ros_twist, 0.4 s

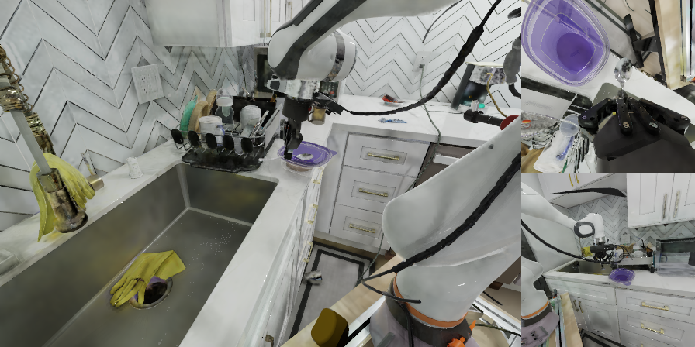R 428 -16 108, 6 11 -99, -89 46 0, 6. Camera -62 405 425, 72 -48 -51, -55 -83 0

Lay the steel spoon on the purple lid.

twist: {linear: {x: 0.095, y: -0.193, z: -0.017}, angular: {x: -0.01, y: 0.00, z: 0.08}}
gripper: {position: 0.000}
